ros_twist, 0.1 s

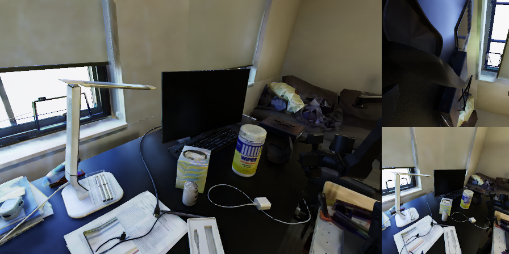R 262 -344 114, 74 -58 -33, 29 -17 94, 83. Camera 242 549 558, 51 -73 -45, -79 -61 8

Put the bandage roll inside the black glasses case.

twist: {linear: {x: 0.130, y: 0.191, z: 0.123}, angular: {x: -0.55, y: 0.33, z: 0.48}}
gripper: {position: 0.084}
